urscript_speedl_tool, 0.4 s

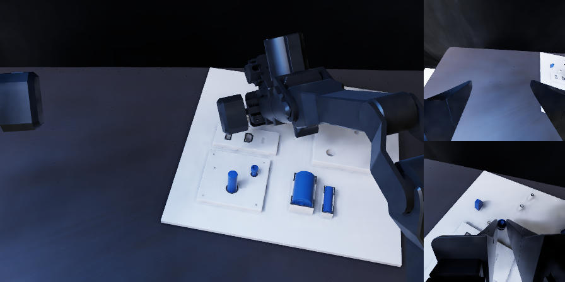R 88 662 643, -21 71 67, 96 0 30, 10. L -285 433 432, -8 63 77, 100 1 9, 86. Camera 723, 0 76 65, 100 0 0

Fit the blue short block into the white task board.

speedl(in_tool([-0.011, -0.045, 0.043, 0.04, 0.01, -0.04]), a=5) # right
rq_move(255) # right
speedl(in_tool([0.000, 0.000, 0.000, 0.00, 0.00, 0.00]), a=5) # left
rq_move(1) # left
